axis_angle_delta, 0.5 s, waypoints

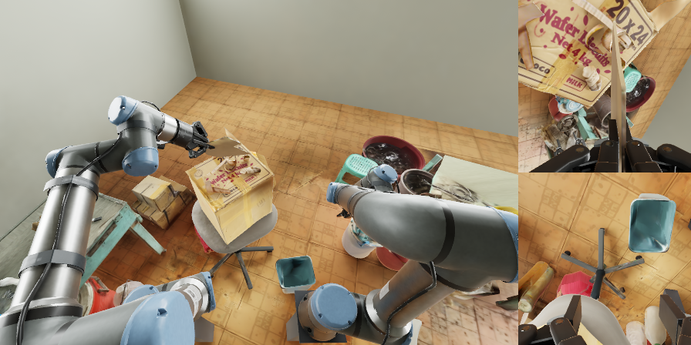R 417 -429 165, 9 32 -94, -99 -10 -12, 70. L 470 104 525, 39 -52 -76, 87 -6 48, 4. Camera -109 -67 1075, 64 0 -77, -1 -100 -1

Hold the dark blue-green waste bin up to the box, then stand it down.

right position: -1.4 -1.1 -1.6; rotation: 0.01 0.99 0.15 1.1; gripper: 7.0
left position: 0.0 0.0 0.0; rotation: 0.02 0.96 -0.27 0.1; gripper: 0.0
